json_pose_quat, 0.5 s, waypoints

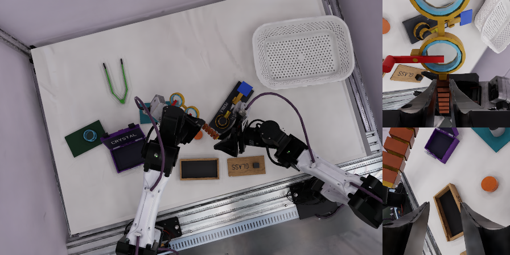R 252 6 165, 38 87 -31, 60 -49 -64, 35. L 318 57 239, 39 -44 -81, 46 -66 59, 15. Camera 219 108 1322, 8 -2 -100, -26 -97 0
{"right": {"position": [0.252, 0.006, 0.165], "rotation": [0.476, -0.792, -0.171, -0.342], "gripper": 0.035}, "left": {"position": [0.318, 0.057, 0.239], "rotation": [0.286, 0.904, 0.294, 0.122], "gripper": 0.015}}

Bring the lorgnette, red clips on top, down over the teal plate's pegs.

{"right": {"position": [0.250, 0.023, 0.146], "rotation": [0.304, -0.776, -0.260, -0.488], "gripper": 0.036}, "left": {"position": [0.309, 0.085, 0.181], "rotation": [0.040, 0.929, 0.358, 0.087], "gripper": 0.000}}
